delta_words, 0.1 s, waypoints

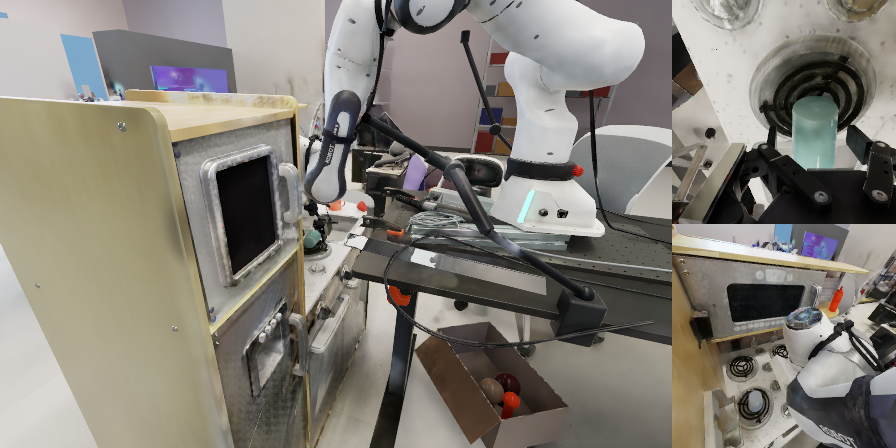R -71 430 884, 14 93 34, -93 0 38, 74. Camera 469, 0 40 92, 100 0 0

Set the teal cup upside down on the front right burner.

R right 1 up 1 tipaway 0 close 40
